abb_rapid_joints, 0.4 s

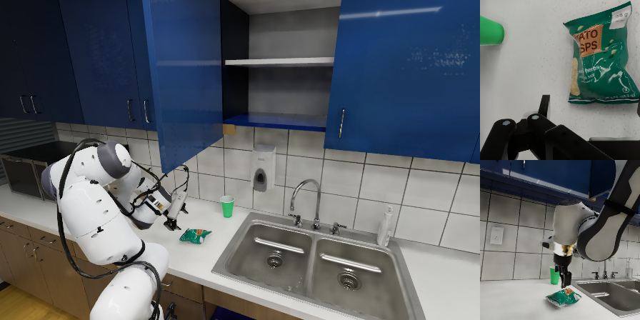R joints -78 -23 106 -140 -29 166 -30, 528 220 126, 53 -23 -82, -84 -3 -54, 87. Camera -361 -432 824, 88 34 -32, 36 -93 0
MoveAbsJ [-78.1,-22.5,105.9,-139.8,-29.2,165.8,-29.6], vmax, fine, tool0;
g_MoveTo 86.5;

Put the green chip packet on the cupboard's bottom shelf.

MoveAbsJ [-84.0,-24.2,109.5,-141.0,-29.8,169.8,-31.8], vmax, fine, tool0;
g_MoveTo 87.2;
